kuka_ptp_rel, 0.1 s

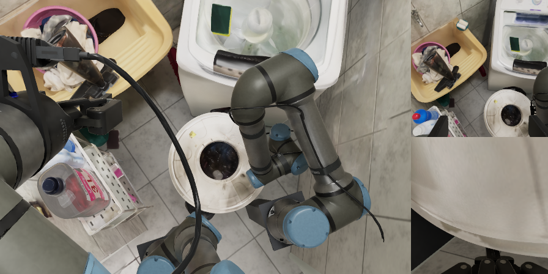R joints -81 -162 -143 9 99 -54, 166 -282 498, -44 11 -89, 77 -47 -43, 0. L joints -64 -78 -41 -130 71 42, 358 151 1530, 46 -16 -87, -34 -94 0, 87. Camera 184 20 1970, 15 -5 -99, -31 -95 0

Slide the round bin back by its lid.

R: PTP_REL {A1 0.41, A2 0.08, A3 0.09, A4 -0.08, A5 0.19, A6 0.38}
R: GRIP(0.1)
